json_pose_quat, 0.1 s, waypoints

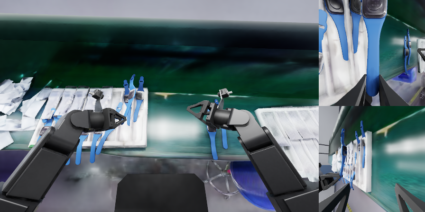R 469 -117 139, 46 71 -53, 2 -61 -80, 71. L 444 159 131, 35 -62 -70, -9 -77 64, 19. Base. Camera 220 24 625, 50 -1 -87, -1 -100 1
{"right": {"position": [0.469, -0.117, 0.139], "rotation": [0.433, -0.869, 0.099, -0.218], "gripper": 0.071}, "left": {"position": [0.444, 0.159, 0.131], "rotation": [0.341, 0.921, 0.020, 0.185], "gripper": 0.019}, "base": [0.000, 0.000, 0.000]}

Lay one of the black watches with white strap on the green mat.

{"right": {"position": [0.475, -0.094, 0.145], "rotation": [0.540, -0.806, 0.125, -0.206], "gripper": 0.072}, "left": {"position": [0.435, 0.128, 0.142], "rotation": [0.475, 0.858, 0.051, 0.187], "gripper": 0.000}, "base": [-0.001, 0.000, 0.000]}
